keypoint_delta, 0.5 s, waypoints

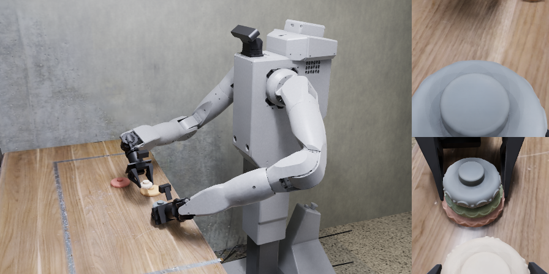R -243 810 1667, 41 58 -70, -86 -1 -51, 51. L -174 888 1572, -50 48 72, 82 0 57, 73. Base. Camera 903, 0 34 94, 100 0 0

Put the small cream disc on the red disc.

R398505655455499473524499518 L500500500466500477534500523
